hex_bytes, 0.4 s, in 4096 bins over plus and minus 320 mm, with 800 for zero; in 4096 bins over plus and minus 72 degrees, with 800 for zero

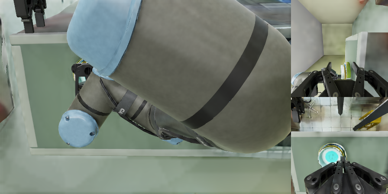R -191 911 -335, 0 100 0, 100 0 6, 2. L -377 916 -203, 4 0 -100, 0 100 0, 74. Camera 852, -9 92 -39, 100 9 0

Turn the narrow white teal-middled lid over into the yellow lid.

7FC80181D7FF7F7800F8D80080080080080080026A
